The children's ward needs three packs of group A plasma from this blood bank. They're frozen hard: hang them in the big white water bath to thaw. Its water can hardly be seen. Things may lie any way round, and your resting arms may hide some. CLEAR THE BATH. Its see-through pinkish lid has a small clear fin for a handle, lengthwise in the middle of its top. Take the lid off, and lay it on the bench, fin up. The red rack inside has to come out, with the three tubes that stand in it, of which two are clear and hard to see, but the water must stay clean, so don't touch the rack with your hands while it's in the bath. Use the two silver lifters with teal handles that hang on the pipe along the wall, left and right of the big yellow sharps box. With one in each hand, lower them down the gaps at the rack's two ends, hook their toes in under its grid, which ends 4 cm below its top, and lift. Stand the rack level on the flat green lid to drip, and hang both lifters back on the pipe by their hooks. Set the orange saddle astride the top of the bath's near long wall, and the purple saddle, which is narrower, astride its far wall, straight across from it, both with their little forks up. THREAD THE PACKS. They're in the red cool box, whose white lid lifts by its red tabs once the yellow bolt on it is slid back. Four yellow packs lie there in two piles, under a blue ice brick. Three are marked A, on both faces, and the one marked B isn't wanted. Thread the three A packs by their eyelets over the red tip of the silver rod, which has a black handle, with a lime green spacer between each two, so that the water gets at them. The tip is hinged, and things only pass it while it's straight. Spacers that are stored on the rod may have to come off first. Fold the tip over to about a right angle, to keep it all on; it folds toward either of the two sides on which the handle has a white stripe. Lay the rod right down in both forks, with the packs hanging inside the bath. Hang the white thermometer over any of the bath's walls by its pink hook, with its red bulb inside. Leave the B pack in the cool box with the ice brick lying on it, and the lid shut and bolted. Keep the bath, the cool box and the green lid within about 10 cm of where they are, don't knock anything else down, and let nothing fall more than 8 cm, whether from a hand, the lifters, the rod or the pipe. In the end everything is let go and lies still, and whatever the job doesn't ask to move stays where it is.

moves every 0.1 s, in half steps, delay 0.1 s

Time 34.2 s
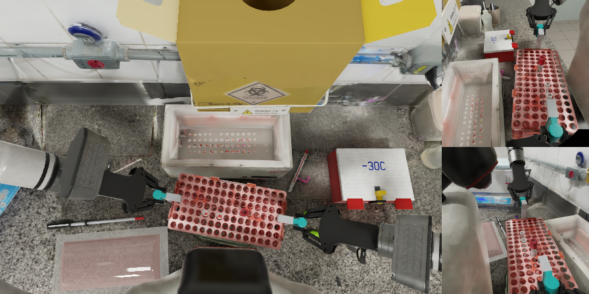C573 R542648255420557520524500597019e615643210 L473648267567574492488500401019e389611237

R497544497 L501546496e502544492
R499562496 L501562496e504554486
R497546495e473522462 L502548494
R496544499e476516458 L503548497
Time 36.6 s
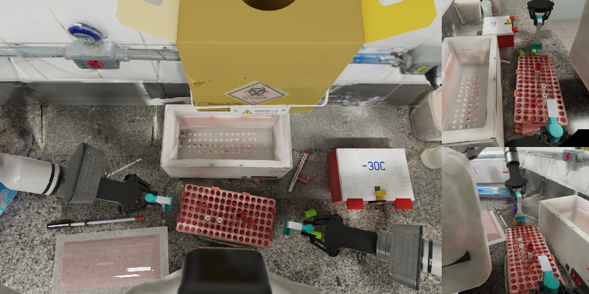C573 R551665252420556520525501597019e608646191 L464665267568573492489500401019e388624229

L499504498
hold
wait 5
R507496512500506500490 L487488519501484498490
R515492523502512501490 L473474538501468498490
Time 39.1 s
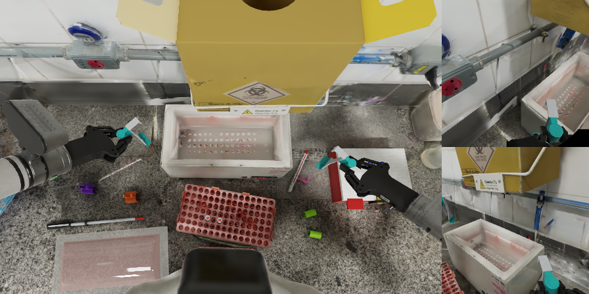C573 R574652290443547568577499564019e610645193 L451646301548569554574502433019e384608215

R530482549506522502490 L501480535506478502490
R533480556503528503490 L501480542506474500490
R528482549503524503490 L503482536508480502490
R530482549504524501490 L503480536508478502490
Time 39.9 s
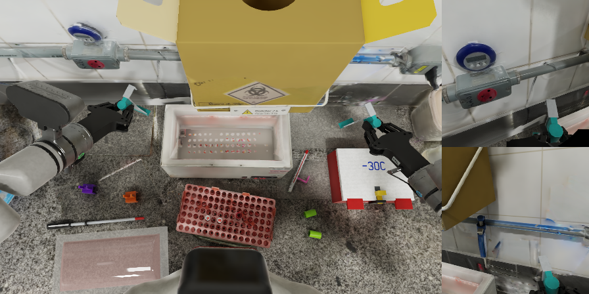C573 R587645311470541586595501532019e611646199 L451640316525565571594501466019e388594227

R524480544506522500490 L510474534510484503490
R524478544506522500490 L514470535512482501490
R531478554505530503490 L509484537509470498490
R521480539505520497490 L519476530510484501490
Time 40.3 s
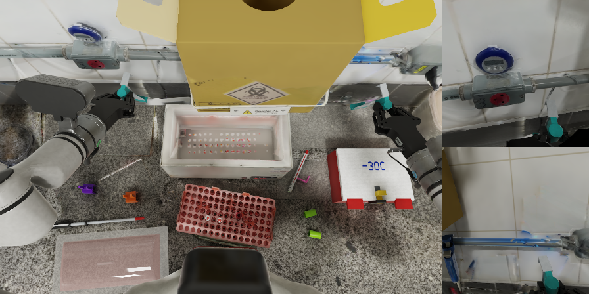C573 R593642321487538592599503512019e612646207 L451638323510562578599502486019e394590240

R519480538504520499490 L519480530507484498490
R527480553505528503490 L510486540507472498490
R517480562506518500490 L517484552506484500490
R504486563502508499490 L518488557504496499490
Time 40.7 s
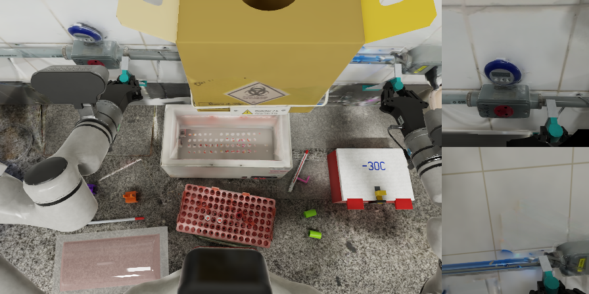C573 R598638331503535594600503495019e612647220 L453635330497558581600502503019e403590254

R501496544 L504500540
R497500526 L506506524
R500514515 L502514515
R499520510 L501520511
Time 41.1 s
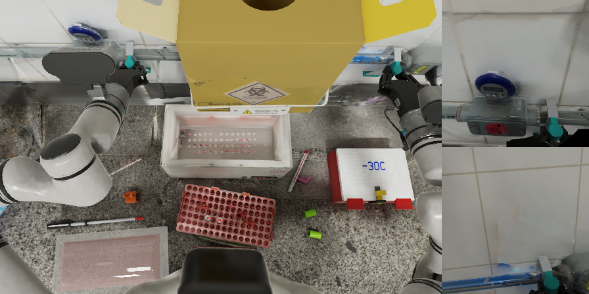C573 R599638339506535594600503493019e610647228 L454635338496557582600501504019e407593259

R500524506 L500524506
R503526505 L500522506
R503520505 L501518504
R503516503 L503512503e501518504
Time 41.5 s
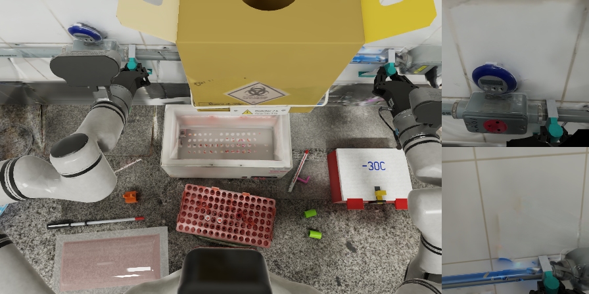C573 R598642340505535594600503493019e608650227 L454639339496557582600501505019e407596260

R504508501499500502524 L502506501500500500523e501514504
R504506499499500502524 L502502501500500500523
R504500499500500500519 L502498501500502500519
R504502499
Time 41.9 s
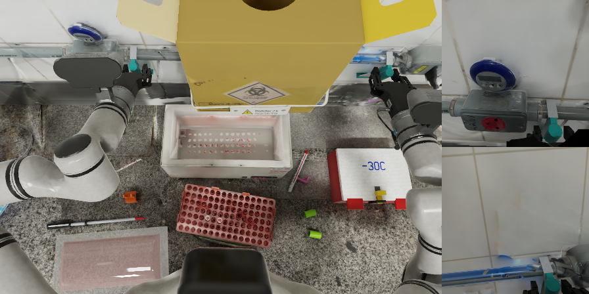C573 R598643341505535594600503494039e607651227 L454641339496557582600501504039e407598260

R504502499
R504502499
R504500499
R503494482 L500490485
R500490469 L501482473
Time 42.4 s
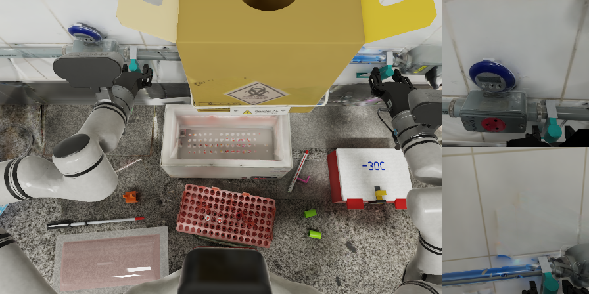C573 R598643340505535594600503494041e607651226 L454640339496557582600501504041e406597260

R498488468 L498480475
R498492475 L499482479
R499494481 L500486484
R498494483 L499488487
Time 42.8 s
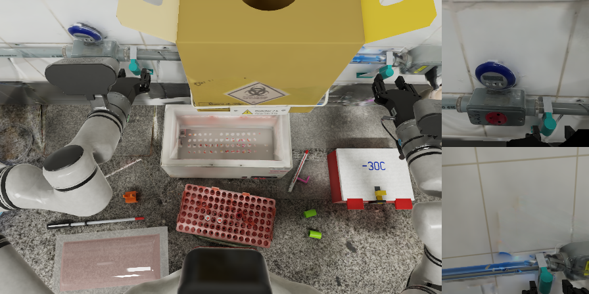C573 R598641334505535594600503493041e609650223 L454637334496557582600501504041e406594259

R499494487 L499492489
R499496489 L501492490
R499496489 L501492490
R499496489 L500492492
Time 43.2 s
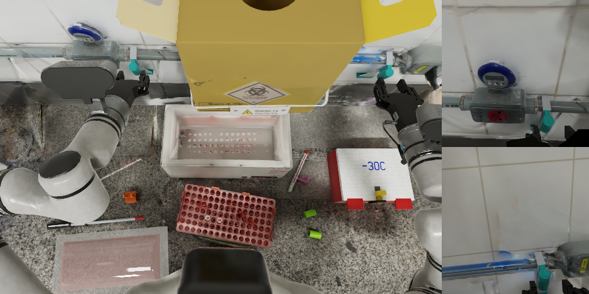C573 R598640332505535594600503493041e609650222 L454635332496557582600501504041e406593258

R499496489 L500494492
R498498491 L500494494
R499498496 L501496498
Le503506505
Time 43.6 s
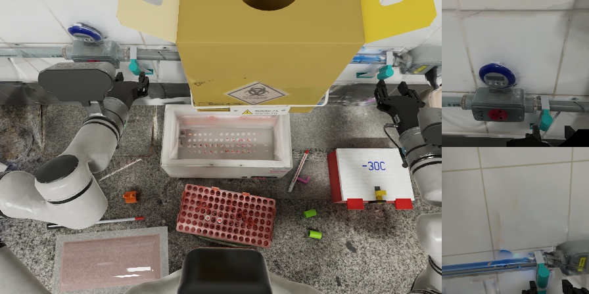C573 R598640330505535594600503493041e610649221 L454634330496557582600501504041e406592258

hold
hold
hold
hold
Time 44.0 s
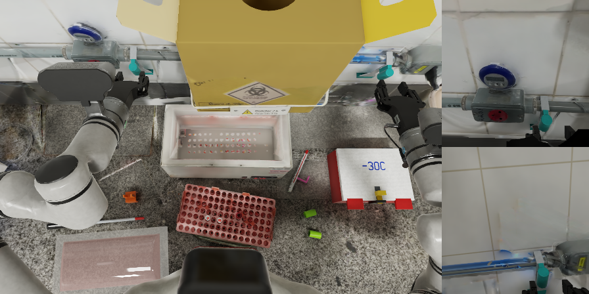C573 R598639330505535594600503493041e610649220 L454634330496557582600501504041e405593257

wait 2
R506514485492500500500 L481520485494500498500
R512526470481498501500 L460538471488500499500
R516530465475496500500 L448548463484500500500
R512518478485498500500 L468526479490500499500
R510520478486498498500 L468526479490498499500
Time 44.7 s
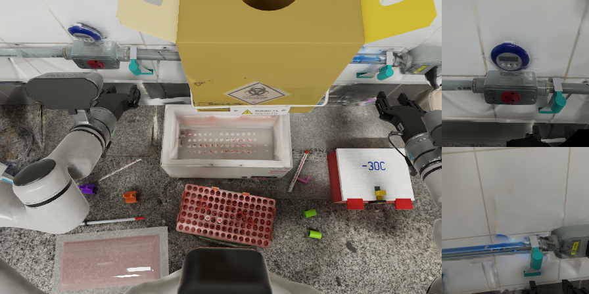C573 R600644325503546589600503495041e614644219 L448641325498564577600501503041e399594251

R513530468480498499500 L462534471488500497500
R516532463475498500500 L450548462486500498500
R510518478485498500500 L469530477492500500500
R511516476486498498500 L469528477490500499500e481512470
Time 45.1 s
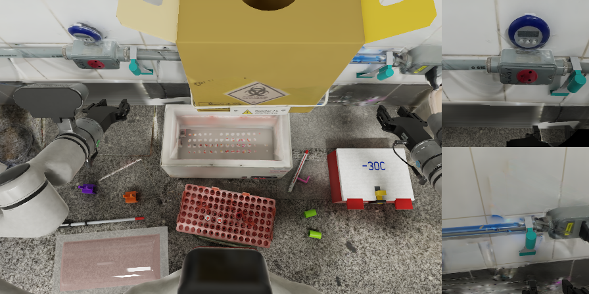C573 R602649319502557582600503496041e618638218 L441648320499570572600500502041e393595242

R511528466479498501500 L465534470488502499500e476516456
R515532460475498500500 L451550460484498498500
R509518475486500498500 L471530476492498500500
R509516475486500498495 L472530474492498500500
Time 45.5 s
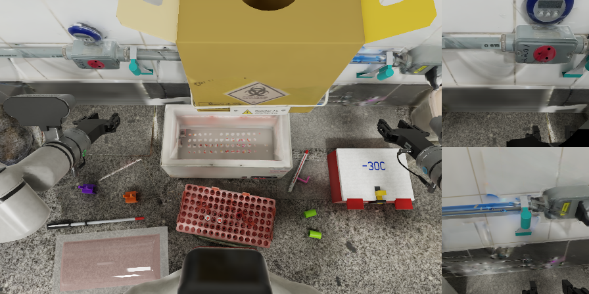C573 R604654312501568573600502497041e620633217 L434655314500575566600499501041e389598233

R510526463480498499495 L466538466490502499500
R511530457475498500500 L456548457486498498500
R507520475485498500500 L474530472492498500500
R507518475486498498500 L474528472492498500500
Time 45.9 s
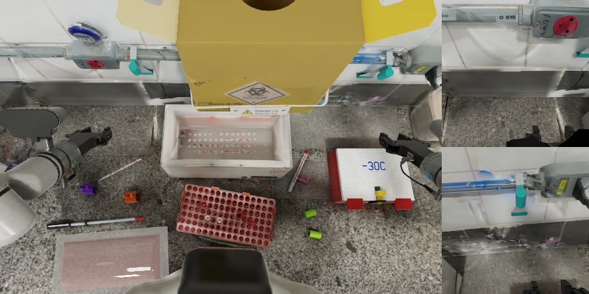C573 R606659305500577564600501498037e622629217 L427662308500579561600499501041e386599224

R508528463479498501500 L468536465490502499500
R512532456475498500500 L458548454488498499500
R507518475486500498500 L474528472494498498500
R505518474486500498500 L481528472494500498500
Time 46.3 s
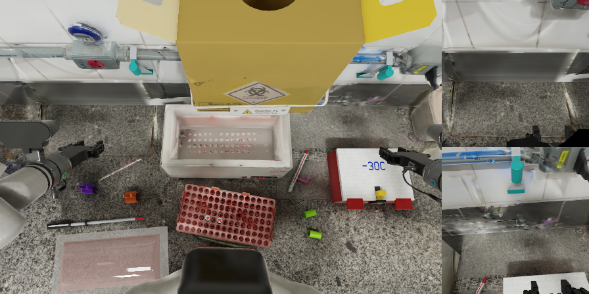C573 R607664298500585553600501499037e623626217 L421669301500583556600499501041e385601216

R506526462479498501500 L475538462492500500500e498522462
R509530457475498500500 L466548450488498499500e499524456
R506518477486498498500 L481528470494498498500
R504518476485498500500 L481528470494498498500
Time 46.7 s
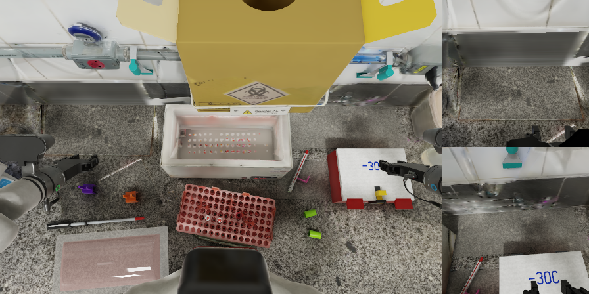C573 R609669291500591540600500499037e624623218 L415676294500586551600499501041e385604208

R506526462479498501500 L475536462494500500500
R508526461479498501500 L470542457492496500500
R504516476485498500500 L480526474
R503514480488498499500 L485522477496500499500
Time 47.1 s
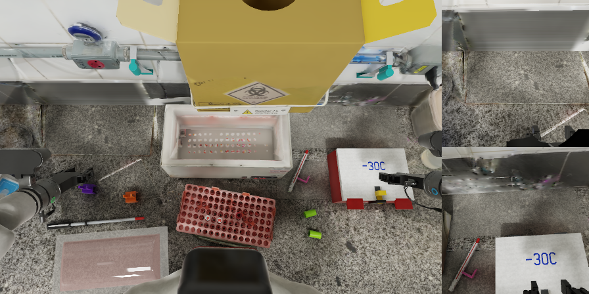C573 R610674284499596528600501501037e624622218 L410683287499588547600500501041e385606202

R504516478490498499500e503482495 L483522477494500498500
R503514480490500499500e504480493 L485520477
R507510483490500499500 L490518483
R503508488494500500500 L491514485498498499500
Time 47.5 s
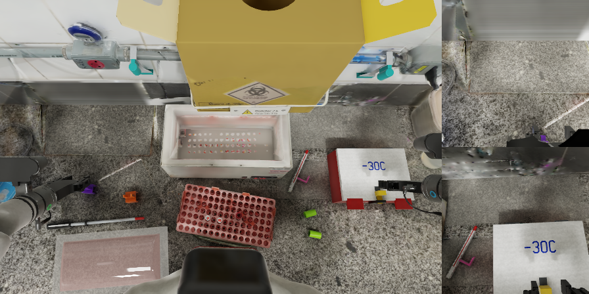C573 R611677279500598520600500501037e625619218 L407687282500589545600500501041e386607197

R503508490494500500500 L493510488
R501508490 L494508492498500501500
R502504494496500499500 L495508495
R502506494e503486497 L495506495
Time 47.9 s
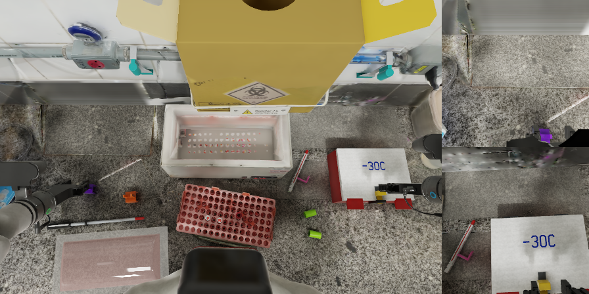C573 R611678277500599517600500501037e625618218 L406689280499590543600500502041e387607195

R502506494496500501500e503486497 L494506492
R502504492 L496506493498500499500
R501502496 L497504497
hold
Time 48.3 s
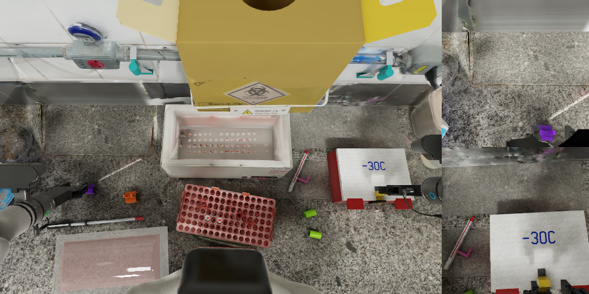C573 R611679276499599514600501501037e625617218 L405691278499590543600500501041e387608194

hold
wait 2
L501530502500504500500
L502560507500508500500
L505554512501506498500
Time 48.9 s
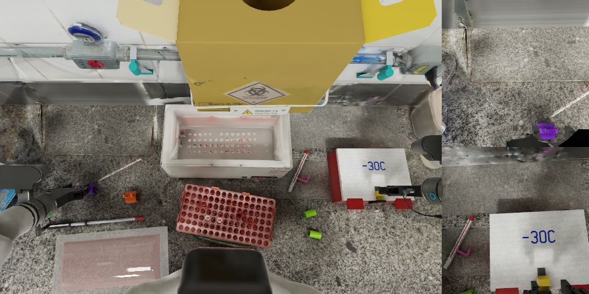C573 R612679276499599514600500501037e625617218 L404695278500591542600501499041e387610195

L505532512
L502524507
L501518502
L501510502
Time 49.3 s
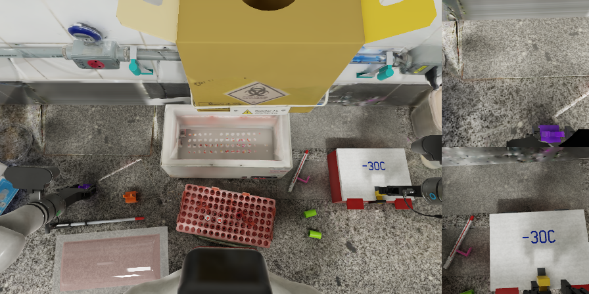C573 R612679276499599514600500501037e625617218 L405703279501591542600500497041e387617196

L501504504502502501460
L499502502502502501460
L500500500500500500473
L498500499500498500475
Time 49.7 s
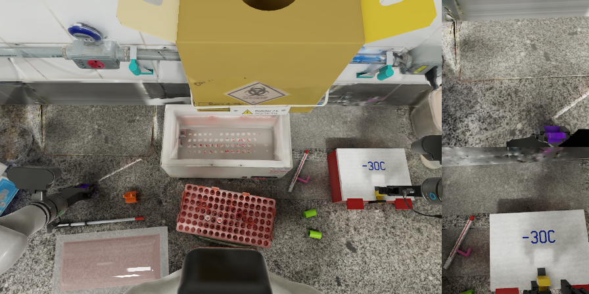C573 R612679276499599514600500501037e625617218 L405704280502590543600500496025e388618195

L498500499500500500475
L498500499500500500475
L502466501
L505432503
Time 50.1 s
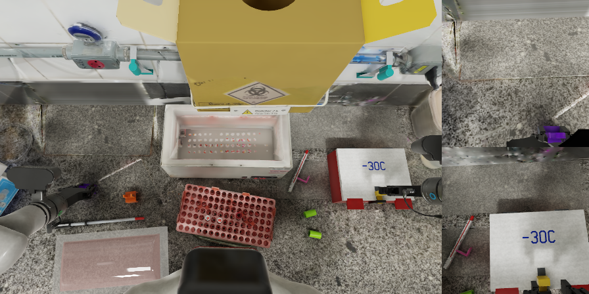C573 R612679276499599514600500501037e625617218 L405703280502590543600499497025e387617196

L532426521e489466534
L553436533498500499490e486482562
L570434548
L571434552501504498490
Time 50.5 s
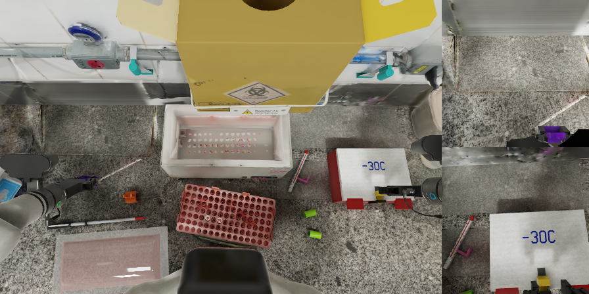C573 R612679276499599514600500501037e625617218 L413689285502591542600498499025e385611205

L575436553
L574436555502504499490
L576436555
L577436554502502499490
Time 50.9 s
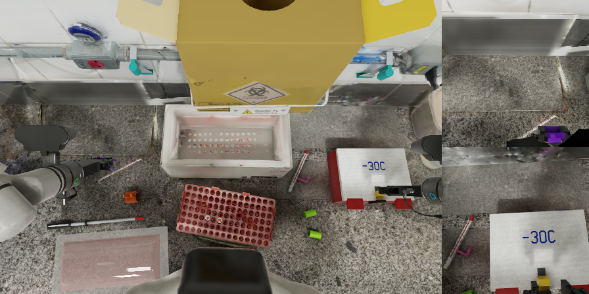C573 R612679276499599514600500501037e625617218 L428677295504591541600496499025e386606225

L570444548
L563456542501504496490e534494575
L559462536e536498567
L561468535501502496490
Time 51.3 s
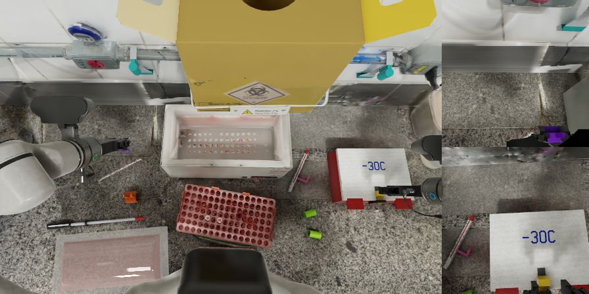C573 R612679276499599514600500501037e625617218 L441666304506591542600494499025e393602243

L563468535
L561470537501502496490
L563474537
L563480537
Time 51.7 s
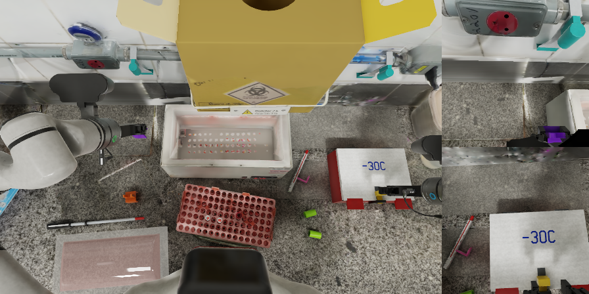C573 R612679276499599514600500501037e625617218 L453660311508590542600492499025e401600255

L566480538501502496490
L566488538
L564496538501500498490
L561498535
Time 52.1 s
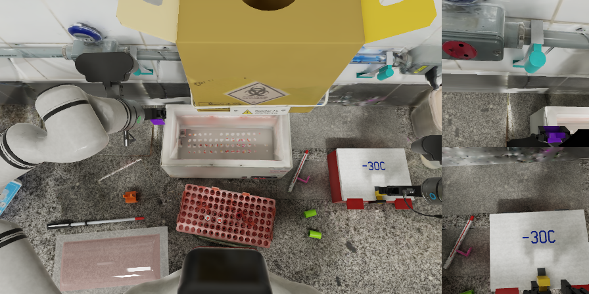C573 R612679276499599514600500501037e625617218 L465658320509590542600490500025e412599264

L542498521
L535502516501502498490
L532504519
L533504517501502496490
